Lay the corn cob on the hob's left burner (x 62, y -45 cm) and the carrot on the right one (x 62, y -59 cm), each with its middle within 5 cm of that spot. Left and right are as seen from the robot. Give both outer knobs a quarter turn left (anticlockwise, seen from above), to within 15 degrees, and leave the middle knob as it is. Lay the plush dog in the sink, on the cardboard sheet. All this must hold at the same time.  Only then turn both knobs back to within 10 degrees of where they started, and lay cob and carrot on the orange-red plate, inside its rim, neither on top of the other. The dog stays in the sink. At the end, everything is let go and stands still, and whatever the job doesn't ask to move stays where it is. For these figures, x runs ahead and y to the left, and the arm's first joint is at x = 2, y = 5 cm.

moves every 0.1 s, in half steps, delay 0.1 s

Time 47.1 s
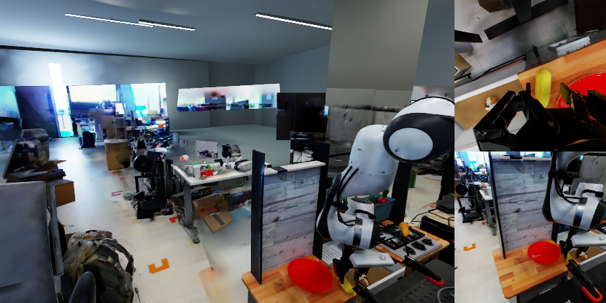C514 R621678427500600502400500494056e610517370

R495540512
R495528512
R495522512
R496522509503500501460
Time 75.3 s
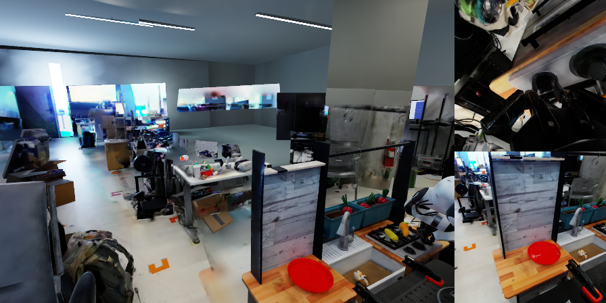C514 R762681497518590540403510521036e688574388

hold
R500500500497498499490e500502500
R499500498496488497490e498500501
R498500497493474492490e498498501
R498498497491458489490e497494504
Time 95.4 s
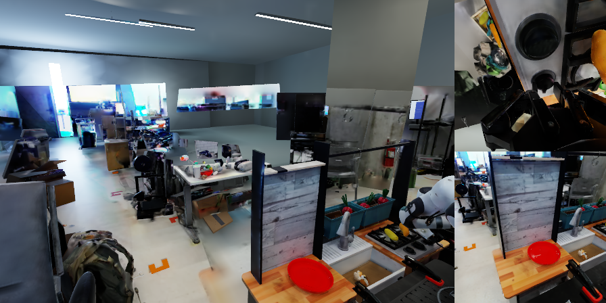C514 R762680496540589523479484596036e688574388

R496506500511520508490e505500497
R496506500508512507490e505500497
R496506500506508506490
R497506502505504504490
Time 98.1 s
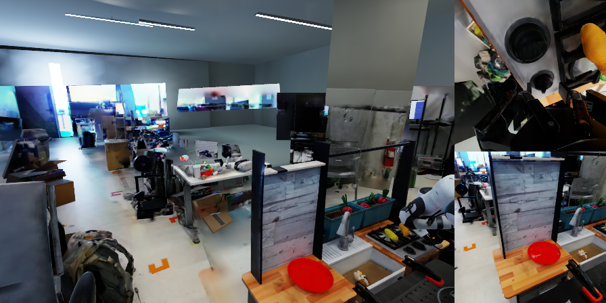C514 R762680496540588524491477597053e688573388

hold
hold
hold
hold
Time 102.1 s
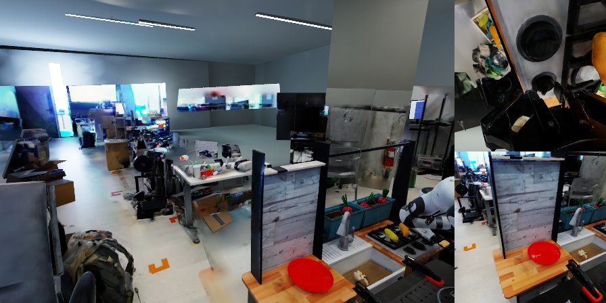C514 R762681496537590524476484596037e689574388

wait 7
R500498500501506502490e501498502
R500498500506520503490e501498502
R499498498510534506490e503498501
R499498498512538505490e503498501
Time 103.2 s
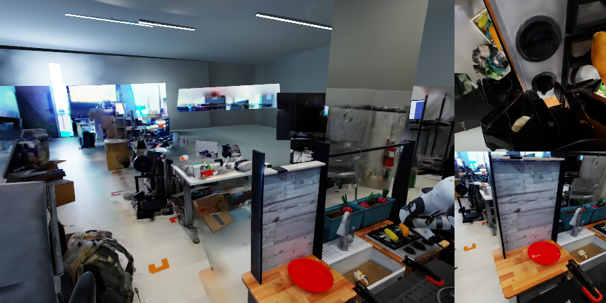C514 R762681496537589525477483596037e688574388

R500498500509528504490e503498501
R500500500506518503490
R500500500504510503490
R500500500501508502490
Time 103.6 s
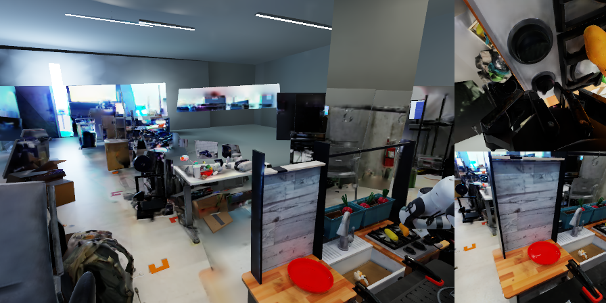C514 R762681495539589524490479597037e688574388

R500500500501506502490
R498500501501506502490
R500498500501504502516
R500496500501502502516
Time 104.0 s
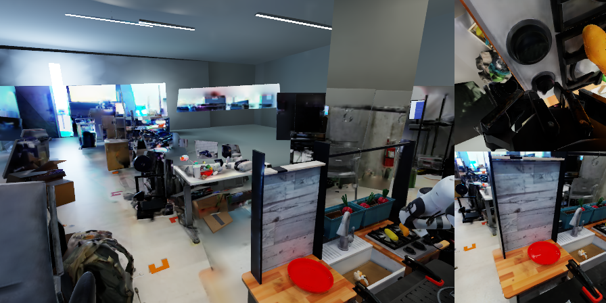C514 R762681495539589523492478597037e688574388

R500496500501502502516
R500496500500500500509
hold
R503502498
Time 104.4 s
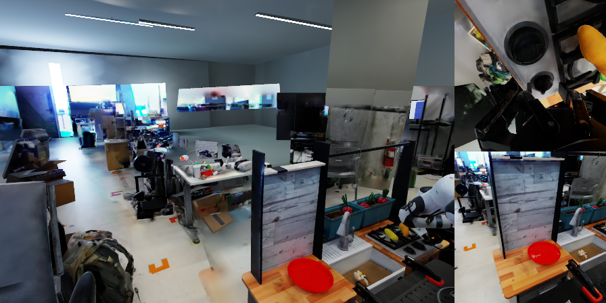C514 R761680496538589524494477597053e688573388

R503502498
R503502498
hold
hold
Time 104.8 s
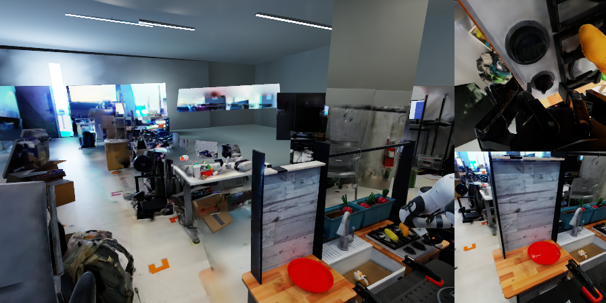C514 R762680495538589523494478597053e688573389

hold
hold
R495486498
R491472496
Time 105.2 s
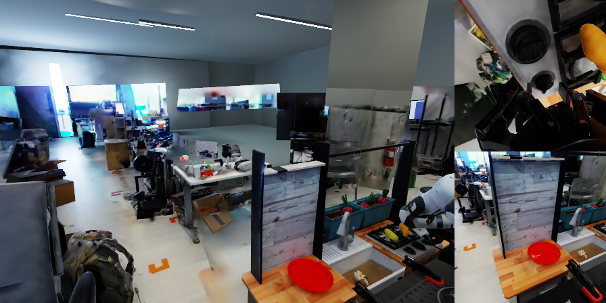C514 R762680495539589523493478597053e687572389

R481446490
R470424483497496502500
R461424480493484504500
R455434477489472504500
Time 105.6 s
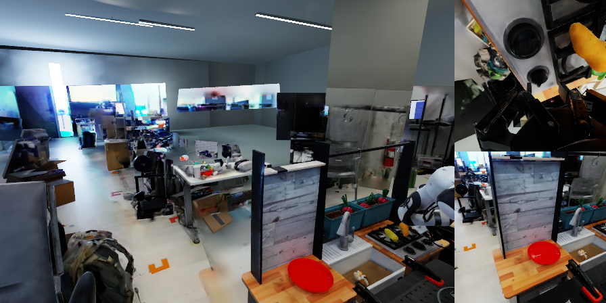C514 R761674496541588525490477597053e683565392

R450454476481450504500
R447470475478434501500e509394509
R446476477475418500500e530402499
R449476483475408500500
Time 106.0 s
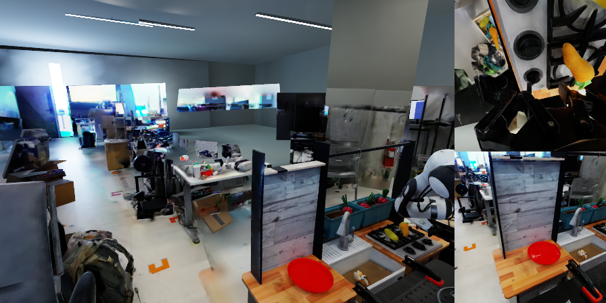C514 R753668495535590527465485593053e680551395

R454472484474402499500
R459468484474400499500
R461472480474400499500
R461476476474400499500
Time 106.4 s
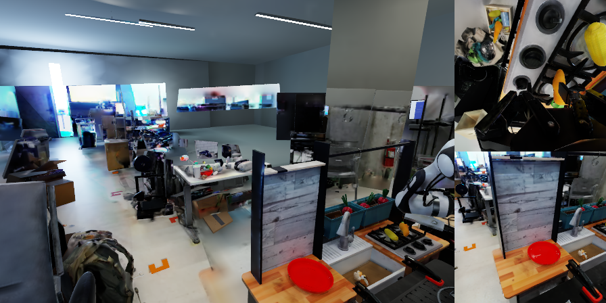C514 R743666495522593529425497566053e685541394

R464484468471400498500
R468488463471400498500
R471492457471400498500
R476496454471402498500
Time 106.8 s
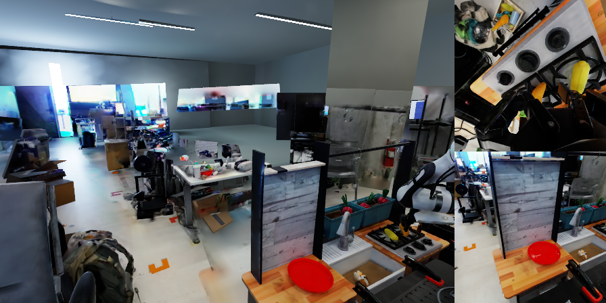C514 R735665493510596525402505518053e691535392

R481500449471402498500
R483502445470402496500
R486504446473404497500
R489504447473408497500
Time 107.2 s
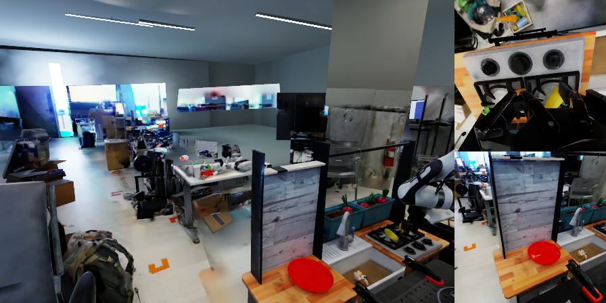C514 R728666488502599514406507466053e695533390

R493502451476422498500
R500500454478434498500
R507498464484452500500
R515496469488466500500
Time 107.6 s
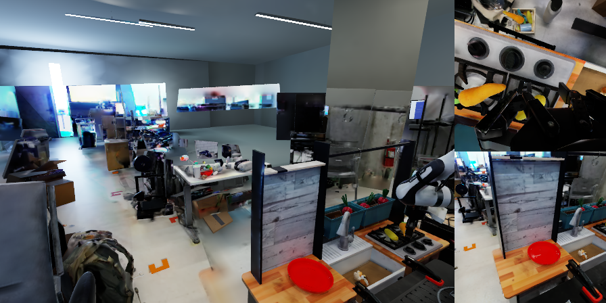C514 R723668483500600504428503431053e696532390

R520494475491480500500
R525492479494492501500
R526492481
R527492483
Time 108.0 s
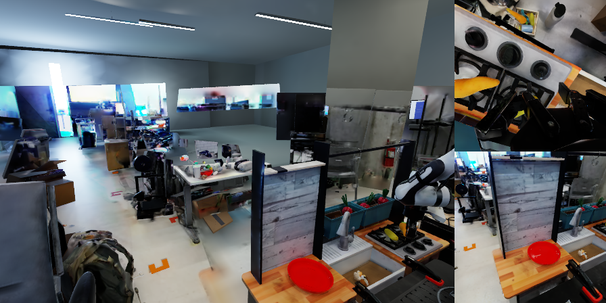C514 R722668482500600502437502423053e696532390

R527492483
R522492486
R514494492
R503496496
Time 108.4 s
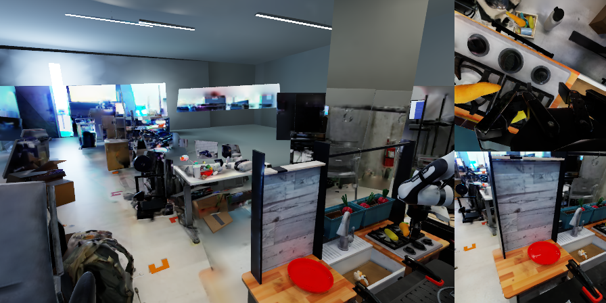C514 R725667480500600500437500423053e697532389

R497500499
R494502501
R497502502
hold
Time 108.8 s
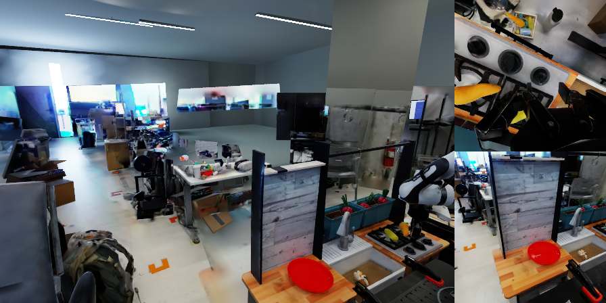C514 R725667479499600500436499423053e698531389

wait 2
R501512502
R501524502
R501548502
R502570503
R504580507
R509580516
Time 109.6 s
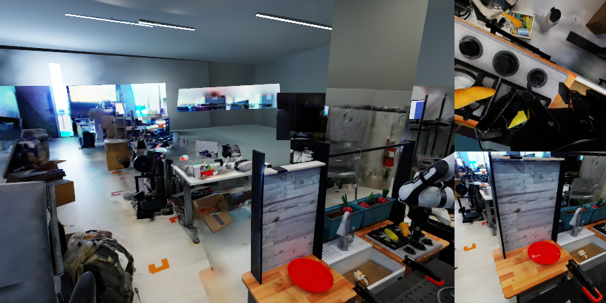C514 R724670478499600498436498423053e698533389

R510570522
R512558525507500496500
R512542525506498494500
R512530525506498494500
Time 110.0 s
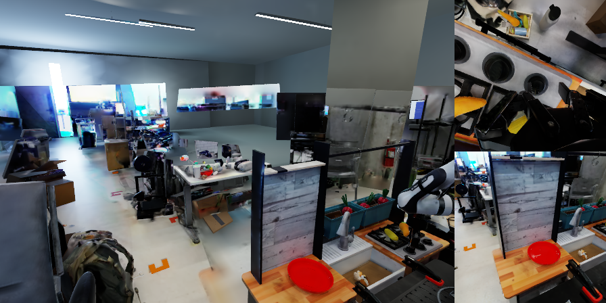C514 R724679477498600497436496423053e698540390

R514520524506498494500
R513516523506498494500
R513516520504498495460
R513516518504498495460
